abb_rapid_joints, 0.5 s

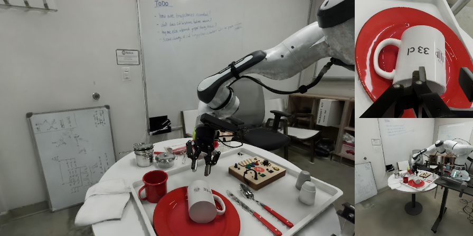R joints -29 78 44 -76 -9 102 19, 546 174 121, -58 56 -60, 36 83 43, 40. Camera 127 485 445, 85 -46 -26, -48 -87 -3
MoveAbsJ [-29.3,77.5,44.4,-75.8,-8.6,101.6,19.1], vmax, fine, tool0;
g_MoveTo 39.9;

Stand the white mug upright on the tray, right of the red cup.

MoveAbsJ [-24.9,84.1,44.6,-62.1,-3.3,94.3,16.7], vmax, fine, tool0;
g_MoveTo 39.5;
